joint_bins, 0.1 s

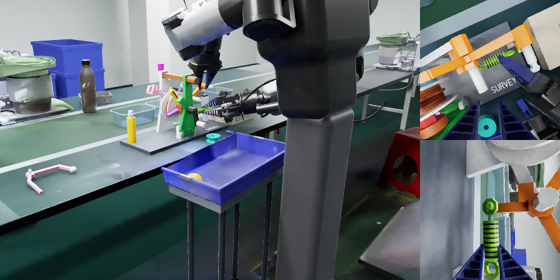R joints -13 -32 40 -89 88 10 -56, 475 -87 72, 82 51 -25, 27 3 96, 18. L joints -75 21 -50 -86 51 94 41, 437 -44 177, 32 -13 -94, -37 -93 0, 24. Camera -569 1004 473, 64 -69 -33, -73 -68 1

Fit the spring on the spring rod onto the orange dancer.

128 128 128 129 129 128 129 0 128 128 128 128 128 128 128 61
